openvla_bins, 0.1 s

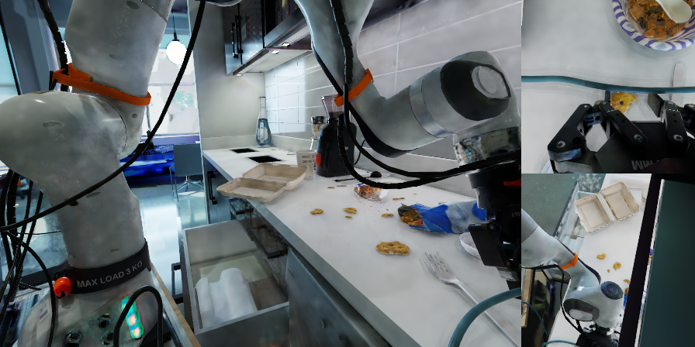R 375 157 344, 12 97 -21, -98 8 -21, 55. Camera 269, -4 -97 -22

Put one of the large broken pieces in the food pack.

128 128 128 128 128 128 168
